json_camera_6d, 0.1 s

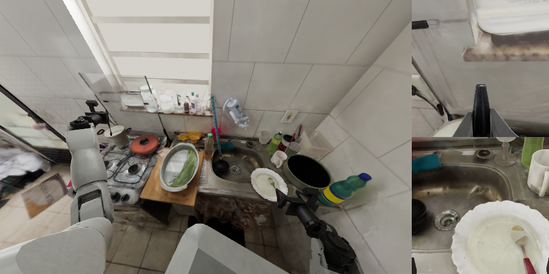R 373 252 525, 5 -34 94, 99 11 -1, 89. L -658 -153 757, -15 -49 86, 98 4 20, 12. Base. Head 25 46. Camera 794, 0 -71 -70
{"right": {"position": [0.373, 0.252, 0.525], "rotation": [0.099, -0.934, -0.345, 0.994, 0.109, -0.009], "gripper": 0.089}, "left": {"position": [-0.658, -0.153, 0.757], "rotation": [0.127, -0.869, -0.479, 0.980, 0.035, 0.195], "gripper": 0.012}, "base": [0.000, 0.000, 0.000], "head": [0.434, 0.810]}

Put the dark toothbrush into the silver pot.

{"right": {"position": [0.373, 0.252, 0.525], "rotation": [0.100, -0.934, -0.344, 0.994, 0.109, -0.009], "gripper": 0.089}, "left": {"position": [-0.679, -0.168, 0.771], "rotation": [0.086, -0.865, -0.495, 0.978, -0.022, 0.208], "gripper": 0.000}, "base": [0.000, 0.000, 0.000], "head": [0.434, 0.810]}
